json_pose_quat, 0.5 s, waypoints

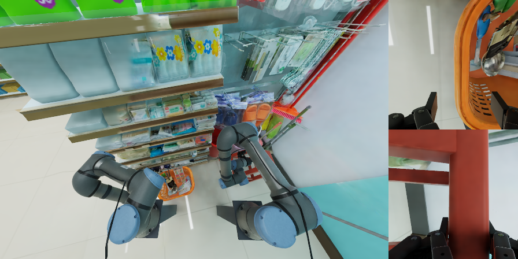R 412 -553 595, 30 -89 -35, 1 -36 93, 41. L 208 463 294, -8 -26 -96, 23 -94 24, 64. Camera 67 11 1597, 56 2 -83, 1 -100 -1
{"right": {"position": [0.412, -0.553, 0.595], "rotation": [0.556, 0.817, 0.090, 0.122], "gripper": 0.041}, "left": {"position": [0.208, 0.463, 0.294], "rotation": [0.126, 0.984, 0.111, -0.057], "gripper": 0.064}}

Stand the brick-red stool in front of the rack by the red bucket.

{"right": {"position": [0.390, -0.366, 0.554], "rotation": [0.662, 0.735, 0.095, 0.107], "gripper": 0.001}}
